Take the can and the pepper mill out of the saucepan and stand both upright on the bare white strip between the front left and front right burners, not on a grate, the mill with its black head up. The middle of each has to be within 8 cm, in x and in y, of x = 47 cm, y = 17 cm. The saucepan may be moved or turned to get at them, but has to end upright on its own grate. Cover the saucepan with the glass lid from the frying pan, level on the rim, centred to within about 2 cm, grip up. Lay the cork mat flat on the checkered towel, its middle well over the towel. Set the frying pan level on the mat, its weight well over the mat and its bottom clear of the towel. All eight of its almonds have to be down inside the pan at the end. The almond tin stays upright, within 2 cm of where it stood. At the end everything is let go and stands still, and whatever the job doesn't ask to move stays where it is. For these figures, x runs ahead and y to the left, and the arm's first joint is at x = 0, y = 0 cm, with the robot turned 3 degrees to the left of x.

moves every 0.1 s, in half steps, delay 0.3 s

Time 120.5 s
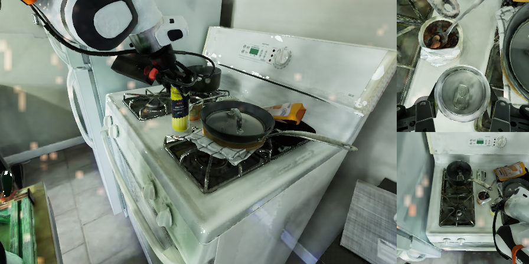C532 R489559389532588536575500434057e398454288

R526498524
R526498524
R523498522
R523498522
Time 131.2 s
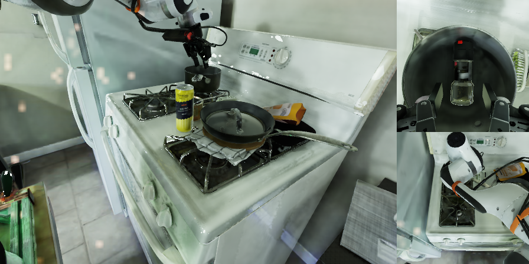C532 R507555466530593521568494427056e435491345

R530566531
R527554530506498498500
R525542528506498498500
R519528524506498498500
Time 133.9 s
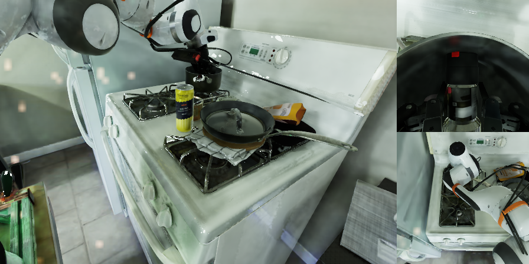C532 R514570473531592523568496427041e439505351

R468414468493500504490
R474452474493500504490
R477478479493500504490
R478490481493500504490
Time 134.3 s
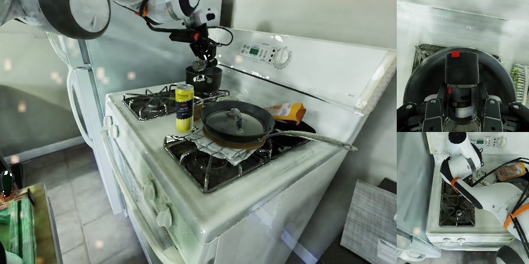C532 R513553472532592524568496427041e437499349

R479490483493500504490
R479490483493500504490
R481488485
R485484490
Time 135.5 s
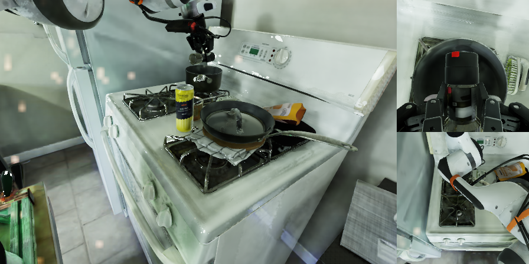C532 R509547469530593521568494427041e435495348

R502498501
hold
R503500503
R503500503
hold
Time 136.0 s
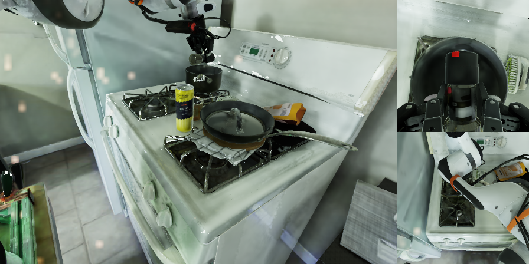C532 R509547468530593521568494427041e435495348

hold
hold
hold
hold
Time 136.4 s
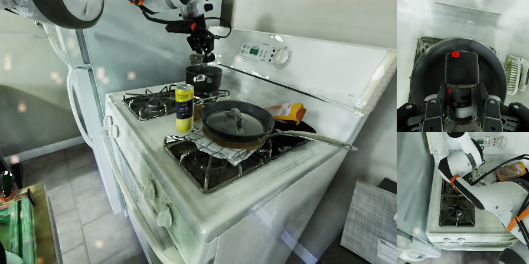C532 R509547468530593521568494427041e436495348

R488492489500498500490
R479484477500494500490
R460474455498490501490
R446464435494486502490
R438462422492484502490
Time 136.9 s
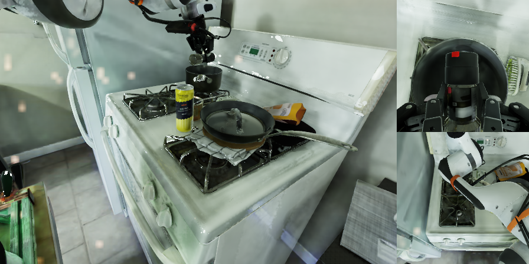C532 R509547469530593522569495427041e435494347

R433470413492482502490
R430480408492482502490
R428490404492480502490
R444496421494484502490
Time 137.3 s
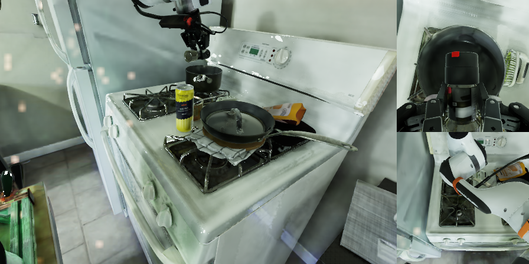C532 R503542463528593523573495432041e432484340

R446498420496484501490
R444498421496484501490
R438498416496482501490
R450494429496486501490
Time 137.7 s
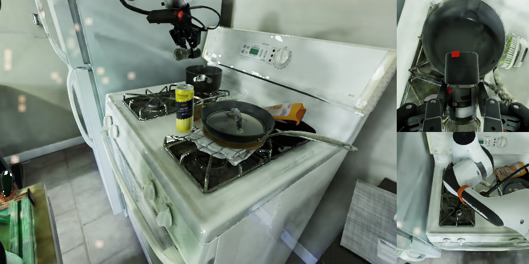C532 R493540452525594522579494439041e427472329

R448492430498484501490
R448490428498484501490
R442490423498482501490
R453488437498484501490
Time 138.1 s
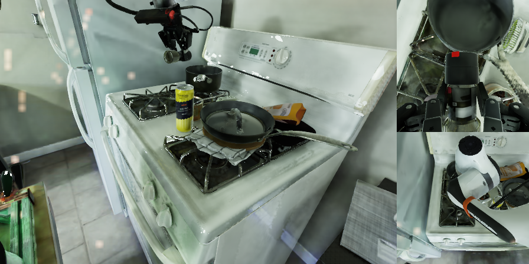C532 R485541443522595521583493444041e421465321

R454486434499484498490
R453486432499482498490
R449488425499478498490
R460486443500484500490
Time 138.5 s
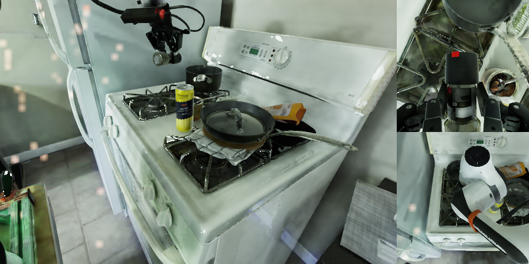C532 R476542432519596521588493452041e414460311

R469484436503478497490
R477484429505474494490
R484486432507472494490
R494488421508468491490
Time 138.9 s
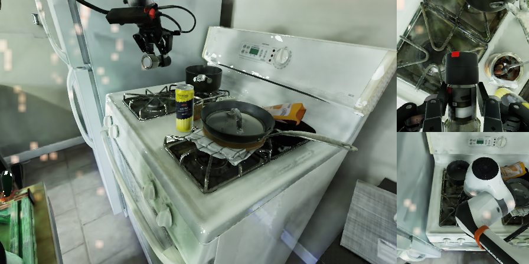C532 R469542423517596520591493460041e408457304

R500488415510462491490
R503486424510466491490
R502486422512462490490
R501486423512458490490
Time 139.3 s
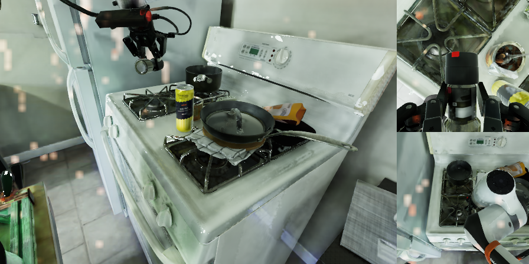C532 R465544411515596523596491474041e400455294

R498484436512462490490
R500500442512462490490
R501516448514460490490
R501512468510470493490
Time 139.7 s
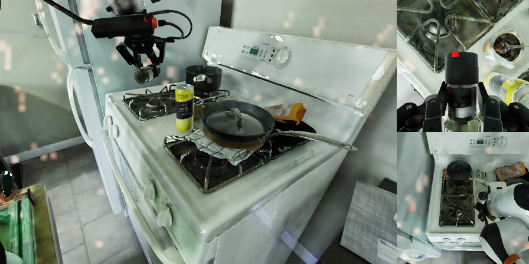C532 R466546398514595529599488492041e394455283

R505530488510476493490
R508542506509478495490
R511558518509478495490
R517570524507480496490
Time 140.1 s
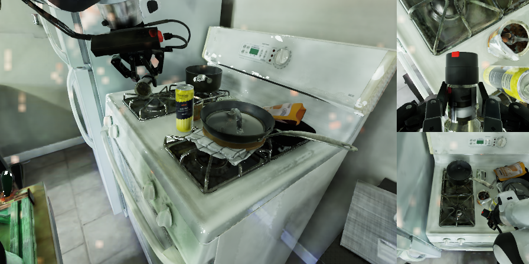C532 R465551388512593533598485508041e391456275

R523576531507480496490
R525578536505482496490
R525554536505486496490
R525546536503490495490
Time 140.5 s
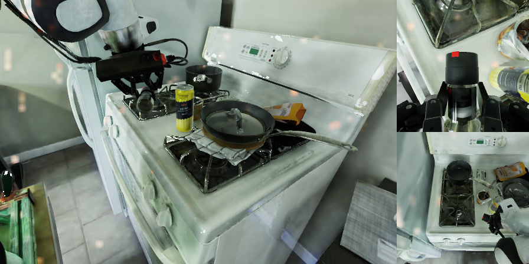C532 R465562386510592537597482517041e394455276

R525538536505492494490
R523534535505494496490
R522530533503494497490
R524518533503494497490
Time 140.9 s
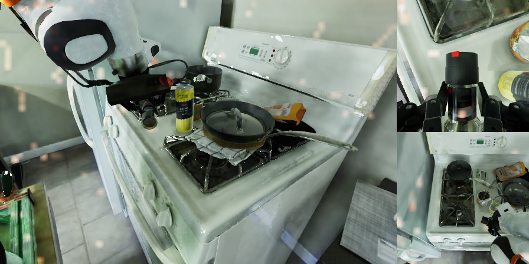C532 R465574386509592539596481522041e401455283

R524510533503496497490
R524506533
R523504535
R523504535
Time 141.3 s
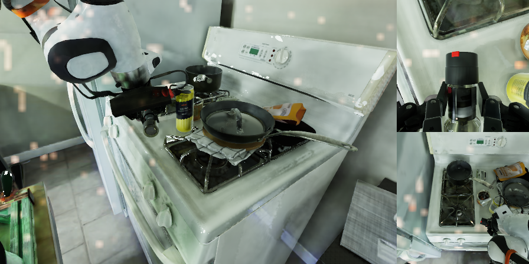C532 R465580386508592539595481524041e404455287

R522504533
R522504533
R522504533
R522504531
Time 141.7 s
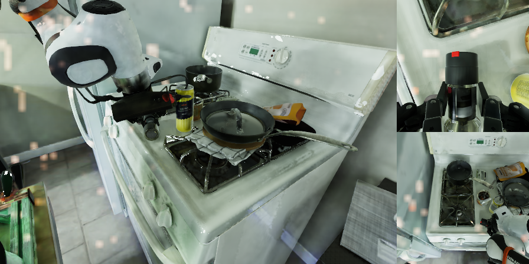C532 R466583386508592540595481524041e406455289

R520502532
R519500530
R519500530
R519500530
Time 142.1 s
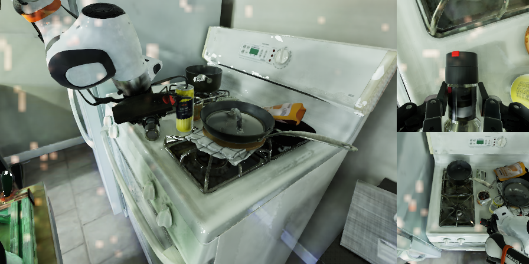C532 R466583387509591541595480524041e406455290

R519500530
R519498528
R515496525
R511494518
